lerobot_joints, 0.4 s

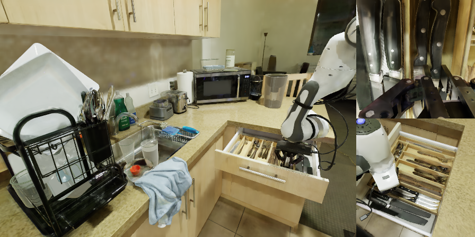R joints -28 43 -2 -130 11 173 44, 420 -265 -112, 0 -1 -100, 99 12 0, 19. Camera 324 675 498, 63 -69 -37, -75 -66 -6
{"j1.pos": -27.8, "j2.pos": 42.8, "j3.pos": -2.0, "j4.pos": -129.9, "j5.pos": 11.2, "j6.pos": 173.0, "j7.pos": 43.7, "grip.pos": 22}

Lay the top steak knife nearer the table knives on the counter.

{"j1.pos": -26.8, "j2.pos": 28.9, "j3.pos": -5.1, "j4.pos": -133.8, "j5.pos": 9.4, "j6.pos": 162.0, "j7.pos": 43.8, "grip.pos": 0}
